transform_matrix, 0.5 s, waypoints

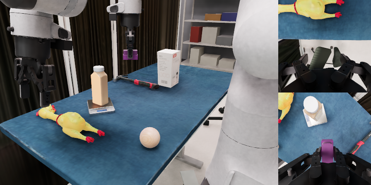R 504 22 223, 3 -1 -100, 65 -76 2, 28. L 463 458 178, -1 18 -98, -100 -4 0, 85. Camera -26 668 390, 55 -74 -38, -80 -60 0
right matrix: 0.758 0.652 0.027 0.504 0.653 -0.758 -0.010 0.022 0.014 0.025 -1.000 0.223; gripper: 0.028
left matrix: 0.040 -0.999 -0.009 0.463 -0.983 -0.041 0.182 0.458 -0.182 0.002 -0.983 0.178; gripper: 0.085

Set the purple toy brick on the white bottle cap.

right matrix: 0.744 0.668 0.003 0.558 0.668 -0.744 -0.003 0.113 0.001 0.004 -1.000 0.245; gripper: 0.000
left matrix: 0.040 -0.999 -0.008 0.464 -0.983 -0.041 0.182 0.458 -0.182 0.001 -0.983 0.178
